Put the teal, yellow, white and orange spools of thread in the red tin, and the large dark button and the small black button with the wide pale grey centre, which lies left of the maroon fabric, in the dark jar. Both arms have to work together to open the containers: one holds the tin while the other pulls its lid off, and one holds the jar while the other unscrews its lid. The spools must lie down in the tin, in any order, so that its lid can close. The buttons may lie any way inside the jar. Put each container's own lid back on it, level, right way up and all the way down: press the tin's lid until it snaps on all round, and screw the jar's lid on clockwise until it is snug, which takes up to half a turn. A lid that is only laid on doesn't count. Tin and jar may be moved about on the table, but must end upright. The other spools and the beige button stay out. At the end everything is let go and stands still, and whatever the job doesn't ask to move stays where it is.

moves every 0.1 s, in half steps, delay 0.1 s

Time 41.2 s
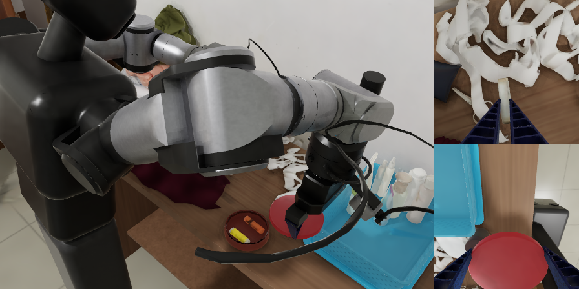C539 R546658379499600499432499427095e502562341 L529687459535593507535493407014e451612487

L498500393497570492490e502498496
L492500398499568490490e502500496
L486498398499566490490e503500494
L479498401497562490490e503500494
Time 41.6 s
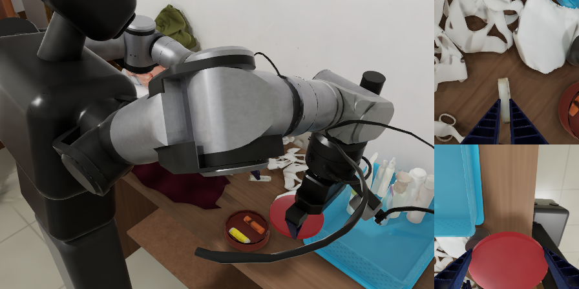C539 R546658379499600499432499427095e502562341 L528687440540591488490492401014e451612486

L479496407497558488490e502500496
L476494415497554488490e502500496
L471494420497550488490e502500496
L472494428497546488490e502500496
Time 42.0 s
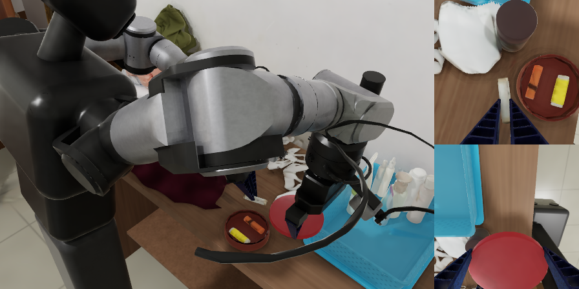C539 R546658379499600499432499427095e502562341 L523687419538587468445494417014e452612485

L471494434497540488490e502500496
L476492445497534490490e502498496
L477494455499530492490e502498496
L482494464499522492490e500498496
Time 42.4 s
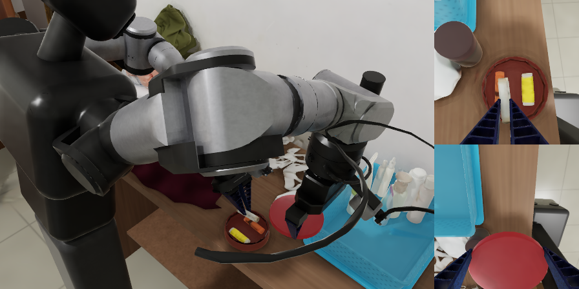C539 R546658379499600499432499427095e502562341 L518686408535583457425498434014e452612484

L485496472499516494490e500500498
L492496483498510496490e500500498
L497498492e500500500
hold
